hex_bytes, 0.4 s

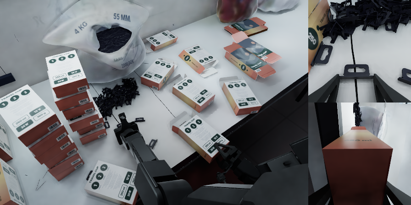R 259 805 437, -69 -1 72, 1 -100 0, 54. L -154 820 559, -41 50 76, 88 0 47, 51. Camera 832, 0 75 66, 100 1 0

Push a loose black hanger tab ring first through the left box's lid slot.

8047FF8038067FD7F97FF86F8057BD7FF7F17FD83D
